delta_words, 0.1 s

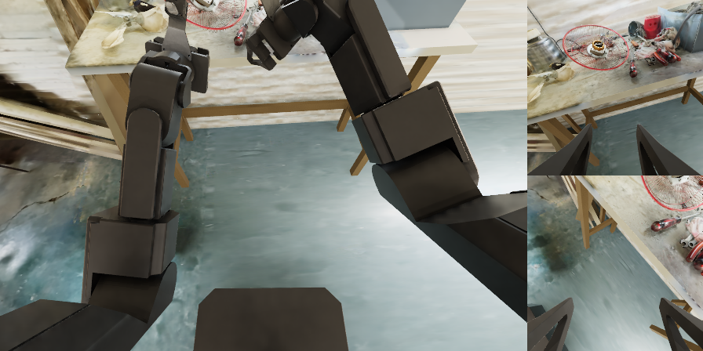R 1 289 485, -46 72 52, 57 -21 79, 86. L -145 282 445, 3 28 96, 97 22 -10, 44. Base. Camera 432, 0 87 50, 100 0 0

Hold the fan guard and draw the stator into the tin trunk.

R right 0 open 1 L open 1 B509498504
